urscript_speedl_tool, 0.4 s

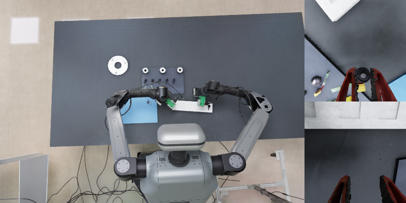R 292 1423 243, -22 97 0, -97 -22 2, 27. L 80 1439 213, 10 99 2, -67 9 -74, 13. Camera 1482, 0 99 13, 100 0 0

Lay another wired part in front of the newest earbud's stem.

speedl(in_tool([0.035, -0.043, -0.005, 0.11, -0.01, 0.02]), a=5) # right
rq_move(170) # right
speedl(in_tool([0.008, -0.052, 0.006, 0.08, 0.00, -0.42]), a=5) # left
rq_move(255) # left
